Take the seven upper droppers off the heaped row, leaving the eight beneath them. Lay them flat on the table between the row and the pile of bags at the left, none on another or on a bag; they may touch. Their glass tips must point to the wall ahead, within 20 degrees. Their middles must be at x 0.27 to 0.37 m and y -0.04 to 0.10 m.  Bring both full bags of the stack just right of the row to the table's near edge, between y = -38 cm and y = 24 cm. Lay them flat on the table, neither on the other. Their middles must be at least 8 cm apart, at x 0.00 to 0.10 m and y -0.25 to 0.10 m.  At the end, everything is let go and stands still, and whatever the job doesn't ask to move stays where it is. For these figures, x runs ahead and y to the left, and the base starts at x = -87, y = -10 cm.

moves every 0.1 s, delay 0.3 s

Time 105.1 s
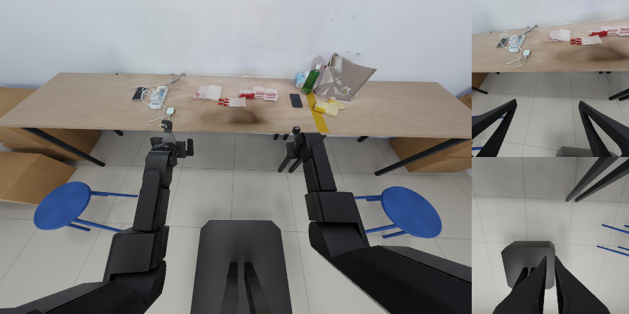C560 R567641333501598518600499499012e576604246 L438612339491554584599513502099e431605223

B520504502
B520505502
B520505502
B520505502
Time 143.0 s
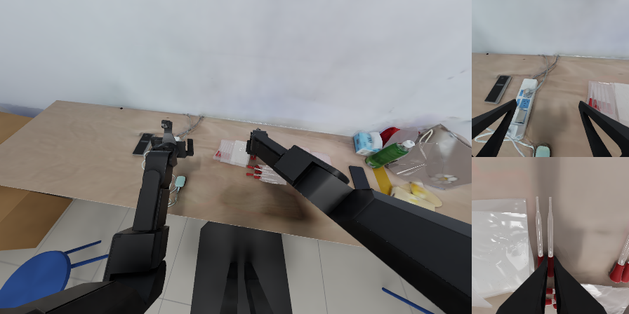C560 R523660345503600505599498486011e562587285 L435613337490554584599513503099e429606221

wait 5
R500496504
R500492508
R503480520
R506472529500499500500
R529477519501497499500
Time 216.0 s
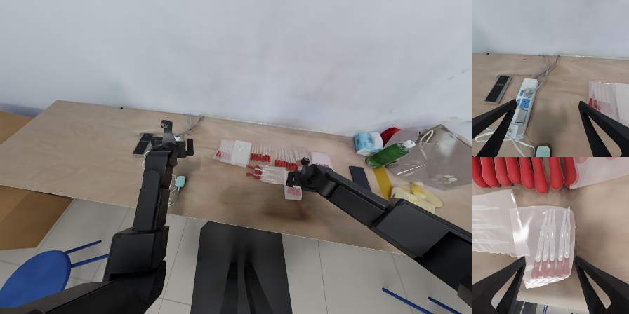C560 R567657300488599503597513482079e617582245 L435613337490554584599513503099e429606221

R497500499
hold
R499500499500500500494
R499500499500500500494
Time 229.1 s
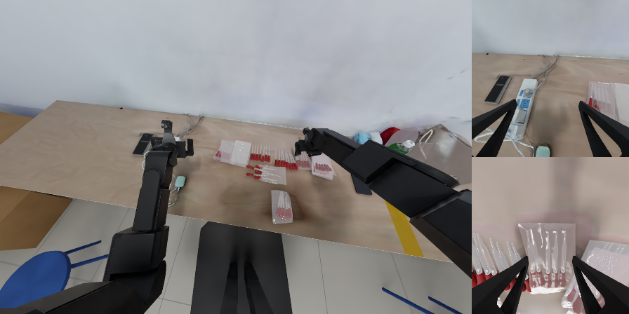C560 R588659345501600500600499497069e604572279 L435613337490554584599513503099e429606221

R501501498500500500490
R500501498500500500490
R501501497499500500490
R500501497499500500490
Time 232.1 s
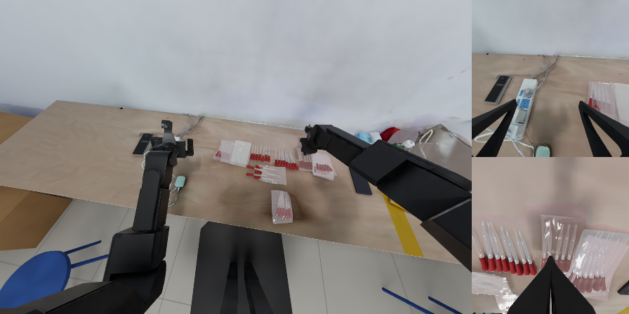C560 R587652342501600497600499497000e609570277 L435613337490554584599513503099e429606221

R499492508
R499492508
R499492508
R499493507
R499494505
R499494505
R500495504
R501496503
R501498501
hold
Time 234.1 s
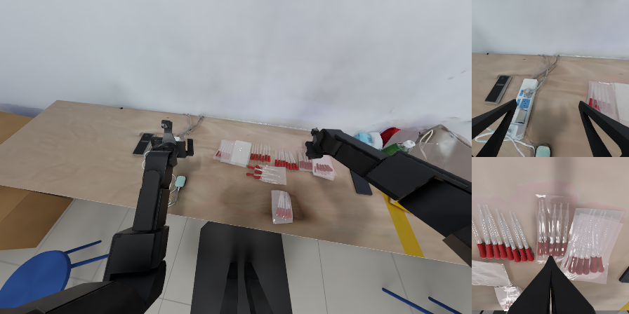C560 R589649331502600500600498491000e617570267 L435613337490554584599513503099e429606221

R498527480
R500519490
R499515490497502501500
R497512490
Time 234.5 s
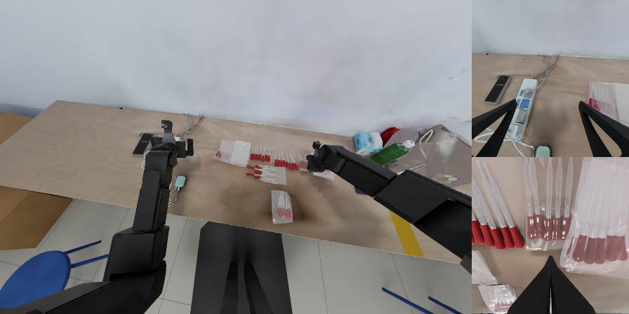C560 R590655319502600501600498490000e620572258 L435613337490554584599513503099e429606221

R498510490
R498509490
R498509490
R498509489
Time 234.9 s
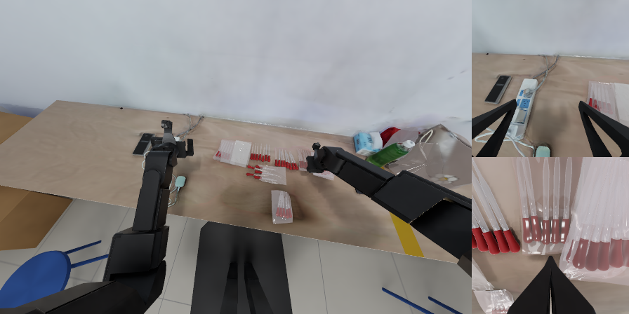C560 R590657319502600501599499489000e620573258 L435613337490554584599513503099e429606221

R498507492
R498503497
R499500500
hold
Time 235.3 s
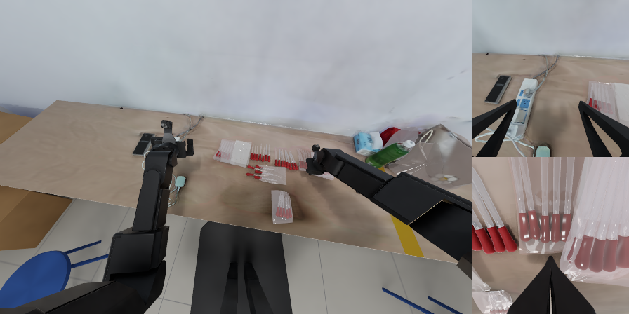C560 R590659317501600499599499489000e619574257 L435613337490554584599513503099e429606221

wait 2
R501499505
R501499511
R502499518
R502496527
R503495529
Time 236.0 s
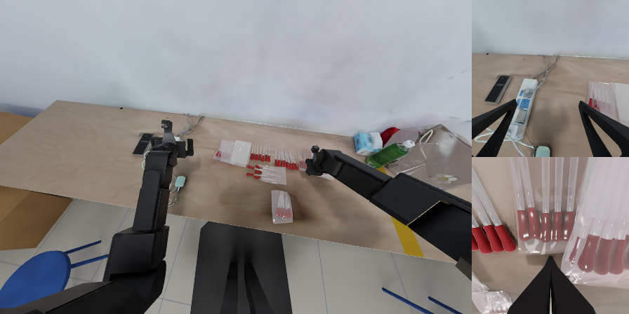C560 R590660317501600498599499489000e619574258 L435613337490554584599513503099e429606221

R504495527
R504497525
R504497525
R504497525
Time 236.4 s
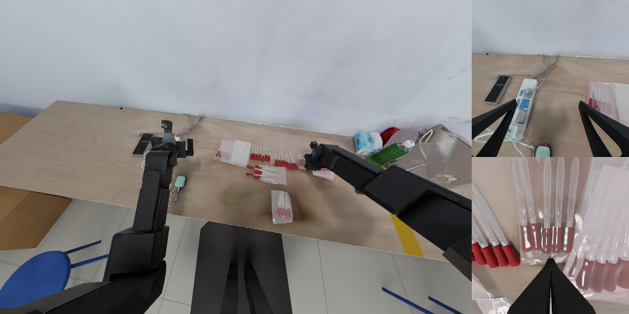C560 R590660325500600499599500489000e616575263 L435613337490554584599513503099e429606221

R505496524
R505496521
R504496518
R503496512
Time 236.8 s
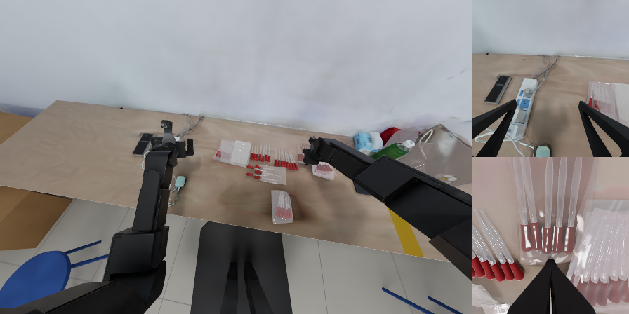C560 R591661333500600499599500489000e612574269 L435613337490554584599513503099e429606221

R502496507
R501496505
R501496505
R501496505
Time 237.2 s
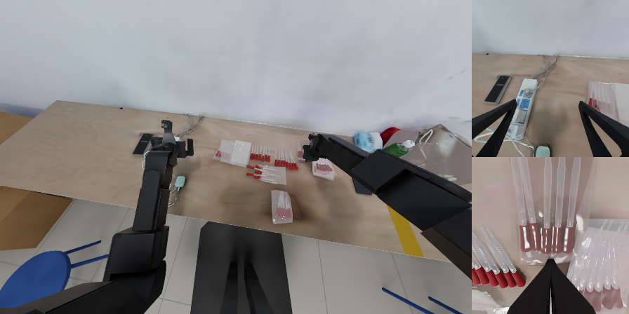C560 R592661337500600498599500488000e609573273 L435613337490554584599513503099e429606221

R501496505
R501496505
R500496504
R499497502
R499499501
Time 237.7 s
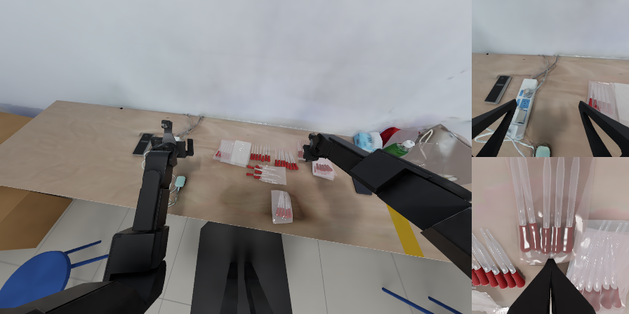C560 R592661337500600498599500488000e609573273 L435613337490554584599513503099e429606221

hold
R499495498
R499492496
R499482495501499500540
R503475493500500499540
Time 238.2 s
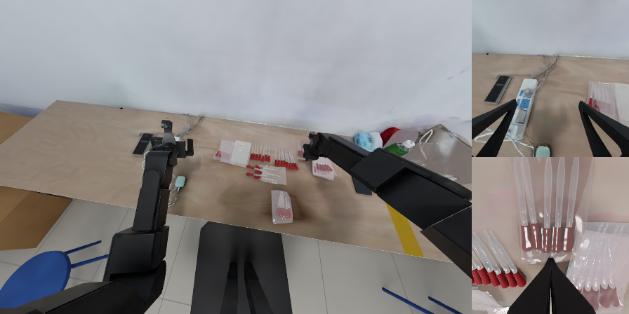C560 R592660338500600499599499488000e609573273 L435613337490554584599513503099e429606221

R509475509500500499540
R508479525501500500540
R510486542501503500540
R508495547501503500536
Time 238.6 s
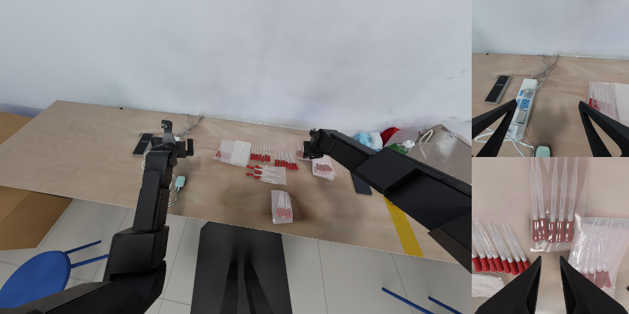C560 R590653338500600498599499489035e611571273 L435613337490554584599513503099e429606221

R508509534499504499520
R512518520497504498509
R514519507497504498500
R513514501497504498500
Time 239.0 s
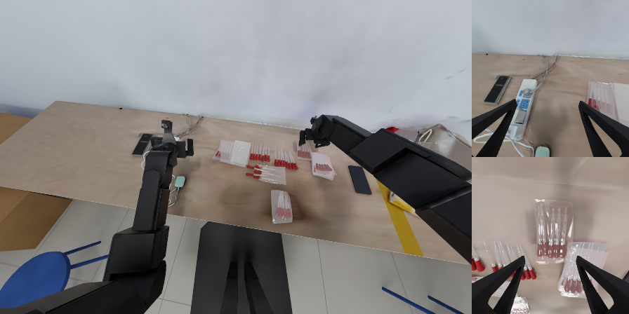C560 R591648354499600502599501489086e605566283 L435613337490554584599513503099e429606221

R509508497
R507503497
R504500498
R502500499
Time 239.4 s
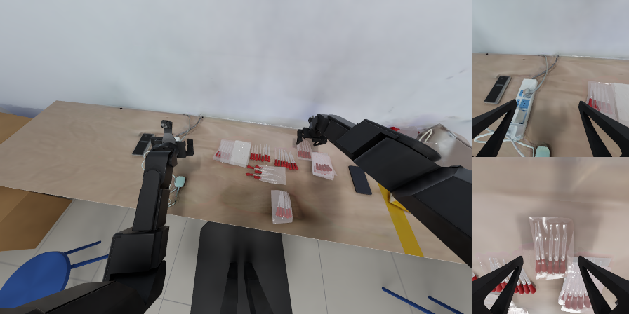C560 R594654359500600500599500487089e596565292 L435613337490554584599513503099e429606221

R502500499
R502500499
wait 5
R501504501
R501509503
R500511502
R498510501
R501509498
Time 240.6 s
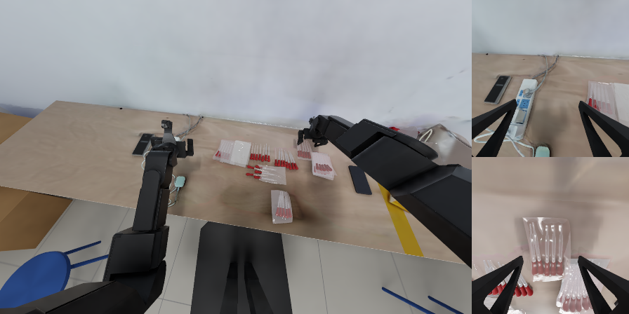C560 R595655359501600500599499487089e593564293 L435613337490554584599513503099e429606221

R505508496498503499500
R505506497e499504501
R501505500e499504501
R499504501
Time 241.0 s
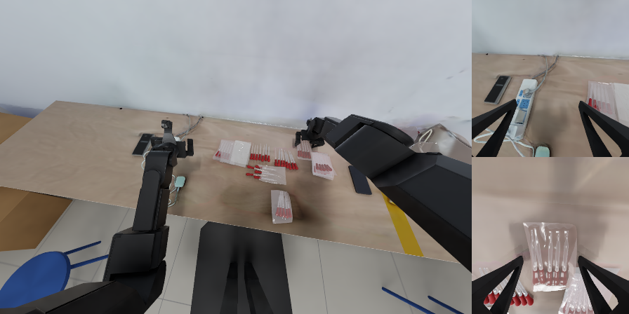C560 R594659360500600500599500487089e584562299 L435613337490554584599513503099e429606221

R502502500
R502500501 L499498500
R500499502 L499498500
R498499503 L499498500
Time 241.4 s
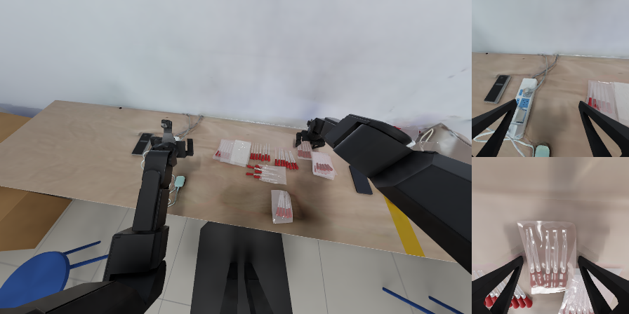C560 R595659359501600499599499486089e583561300 L436613336490554583599513503099e429606221

R497499503
R497500502
R498500501
hold
